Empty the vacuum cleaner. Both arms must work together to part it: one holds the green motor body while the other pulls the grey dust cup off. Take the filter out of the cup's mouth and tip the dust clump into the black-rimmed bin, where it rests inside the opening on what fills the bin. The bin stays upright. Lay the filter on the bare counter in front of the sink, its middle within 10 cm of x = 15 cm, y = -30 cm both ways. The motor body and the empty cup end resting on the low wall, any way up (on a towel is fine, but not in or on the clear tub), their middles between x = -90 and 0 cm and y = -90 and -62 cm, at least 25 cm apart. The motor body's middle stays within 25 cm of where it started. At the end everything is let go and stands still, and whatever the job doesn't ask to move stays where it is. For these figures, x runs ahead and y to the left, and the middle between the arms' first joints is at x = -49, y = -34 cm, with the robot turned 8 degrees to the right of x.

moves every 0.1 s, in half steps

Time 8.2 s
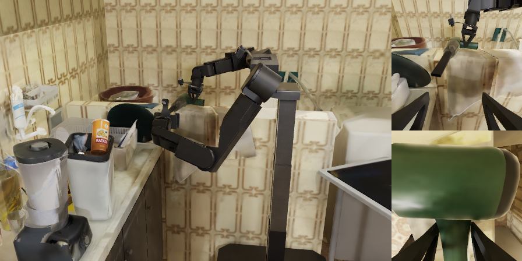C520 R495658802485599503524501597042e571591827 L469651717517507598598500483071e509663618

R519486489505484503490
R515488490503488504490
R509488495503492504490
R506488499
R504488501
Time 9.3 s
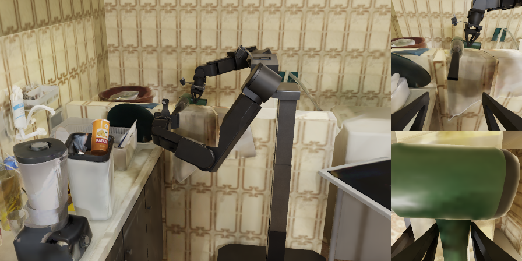C520 R498657800484599503517500599042e574590827 L469651717517507598598500483071e509663618

R496492503
R496494501
hold
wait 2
L499504520500500500494
L500506540500502500494
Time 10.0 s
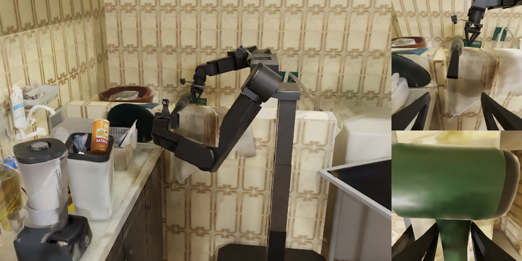C520 R498657801483599503517500599042e574590827 L469652719517507598598500482066e509663621

L503508576500506498488
L504510596500508500492
L507508594502506498495
L511506577
L508512555
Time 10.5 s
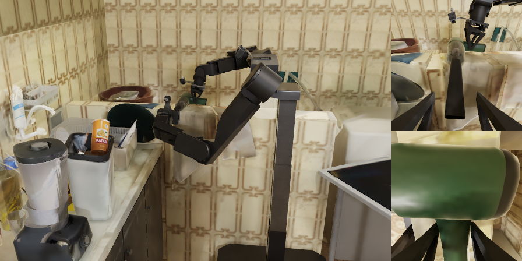C520 R498657801483599503517500599042e574590827 L472653740522507597598500478055e506663637

L508508545
L504504526
L501502510e492494499
L495502497e492494489
L497506494
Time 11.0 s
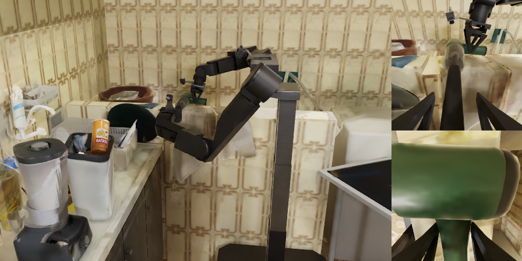C520 R498657801483599503517500599042e574590827 L474653746522506597597499478055e506662642

L490506489
L490506489
L493504491
L495504495
hold
